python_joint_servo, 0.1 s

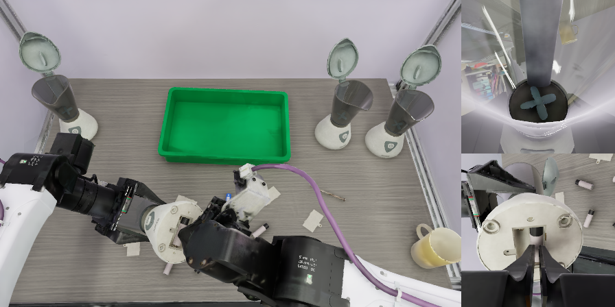R joints 75 85 91 -48 30 80, 162 76 296, 65 49 -58, -5 -73 -68, 6. L joints -4 79 74 -82 44 -69, 203 146 239, -3 -70 -71, 90 -33 28, 61. Camera -3 7 850, 50 -1 -86, -1 -100 1
right.servo_j([1.305, 1.486, 1.580, -0.829, 0.526, 1.404])
right.gripper.move(0.006)
left.servo_j([-0.077, 1.382, 1.290, -1.437, 0.774, -1.209])
left.gripper.move(0.061)

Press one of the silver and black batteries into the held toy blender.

right.servo_j([1.314, 1.499, 1.599, -0.861, 0.534, 1.415])
right.gripper.move(0.005)
left.servo_j([-0.078, 1.385, 1.290, -1.446, 0.801, -1.213])
left.gripper.move(0.021)
